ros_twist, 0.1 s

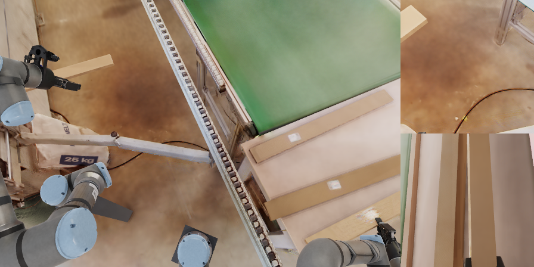R 407 -1025 66, 85 24 -47, -37 -37 -86, 20. L 374 361 432, 50 0 -87, 1 -100 0, 88. Camera 44 -314 1187, 38 15 -91, 37 -93 0

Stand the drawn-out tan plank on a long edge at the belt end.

right_twist: {linear: {x: 0.150, y: 0.171, z: 0.094}, angular: {x: -0.65, y: 0.68, z: 0.00}}
right_gripper: {position: 0.000}
left_twist: {linear: {x: 0.000, y: 0.000, z: 0.000}, angular: {x: 0.00, y: 0.00, z: 0.00}}
left_gripper: {position: 0.088}
